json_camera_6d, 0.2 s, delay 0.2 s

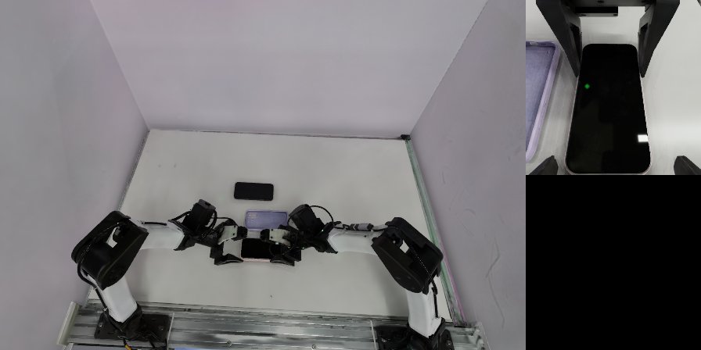R 38 248 1014, -69 39 60, -6 81 -59, 75. L -73 235 995, 81 38 45, -4 80 -59, 89. Camera 992, 0 -56 -83
{"right": {"position": [0.038, 0.248, 1.014], "rotation": [0.719, 0.443, 0.535, -0.057, 0.805, -0.590], "gripper": 0.075}, "left": {"position": [-0.073, 0.235, 0.995], "rotation": [0.587, -0.459, -0.667, -0.043, 0.805, -0.592], "gripper": 0.089}}

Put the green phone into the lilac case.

{"right": {"position": [0.038, 0.248, 1.014], "rotation": [0.719, 0.443, 0.535, -0.057, 0.805, -0.591], "gripper": 0.034}, "left": {"position": [-0.057, 0.234, 1.004], "rotation": [0.578, -0.453, -0.679, -0.039, 0.816, -0.577], "gripper": 0.090}}
